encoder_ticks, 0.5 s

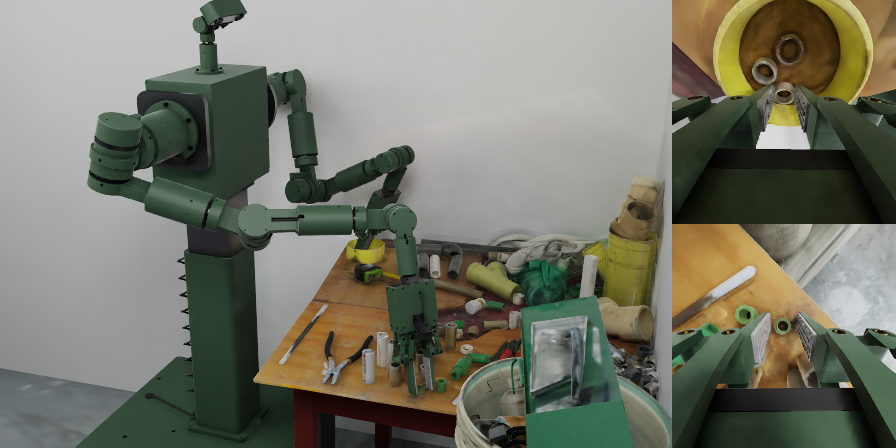R joints 162 -104 49 20 20 -83 -109, 644 -334 20, 20 -18 -96, -69 -72 0, 33. L joints -106 -109 109 -97 14 143 0, 285 351 14, -40 12 -91, -29 -96 0, 25. Camera 951 -1675 871, -32 88 -34, 94 35 0
3894,867,2604,2272,2280,1099,809,33,841,804,3286,940,2204,3678,2045,25

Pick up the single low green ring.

3891,869,2603,2277,2280,1098,804,12,841,804,3286,940,2204,3678,2045,40
